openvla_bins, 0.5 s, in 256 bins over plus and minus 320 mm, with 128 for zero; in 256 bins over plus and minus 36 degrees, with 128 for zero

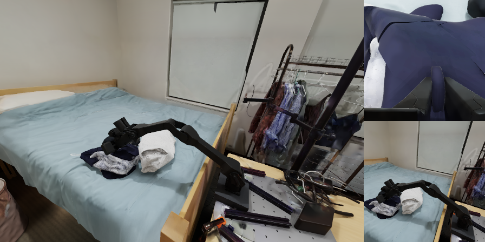R -407 158 771, -78 45 44, 38 -21 90, 8. Camera 599, 9 -91 -41

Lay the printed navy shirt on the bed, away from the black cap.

134 107 118 128 130 129 0
